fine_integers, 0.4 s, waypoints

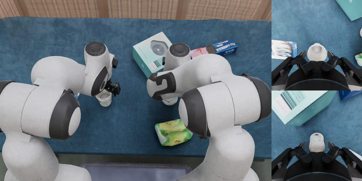R 451 -145 65, 0 0 -100, 1 -100 0, 85. L 425 140 92, 0 0 -100, -25 -97 0, 85. Camera -195 -19 1365, 44 2 -90, 4 -100 0
45110,-14498,6485,31390,128,57,8484,42477,14015,9182,-31133,3885,77,8486

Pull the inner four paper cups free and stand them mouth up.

45141,-14583,10619,31393,128,70,8500,42457,13958,13313,-31170,3891,97,8500
